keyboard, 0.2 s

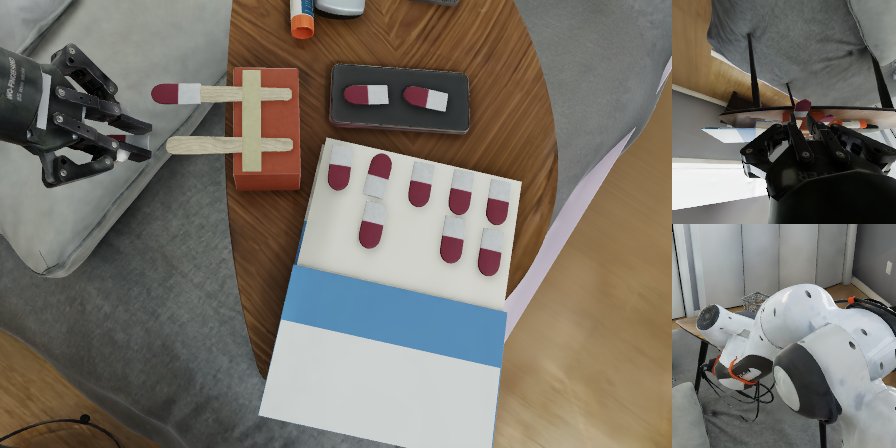R -184 578 245, 62 78 3, -4 -1 100, 24. Camera 629, 3 96 27, 100 -3 0

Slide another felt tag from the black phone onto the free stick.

> d6 x24
